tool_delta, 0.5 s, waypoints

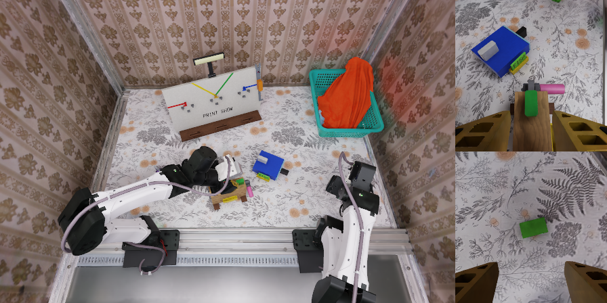R 385 841 319, 25 86 45, 86 2 -51, 55. L 1 805 345, 73 65 20, 26 0 -96, 34. Camera 949, -2 87 49, 100 3 0

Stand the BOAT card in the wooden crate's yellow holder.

R507502516486486544491 L500500500500501500501
